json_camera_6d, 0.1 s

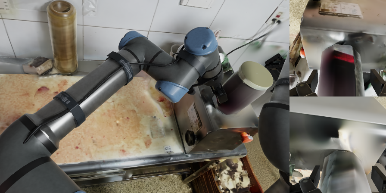R 487 -54 846, -62 55 55, 28 82 -50, 80. L 260 -23 768, 41 37 83, -28 -82 50, 80. Camera 969, 22 -56 -80
{"right": {"position": [0.487, -0.054, 0.846], "rotation": [0.730, 0.154, 0.666, 0.283, 0.819, -0.499], "gripper": 0.080}, "left": {"position": [0.260, -0.023, 0.768], "rotation": [-0.869, 0.440, 0.227, -0.283, -0.818, 0.501], "gripper": 0.080}}

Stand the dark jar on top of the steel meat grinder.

{"done": true}
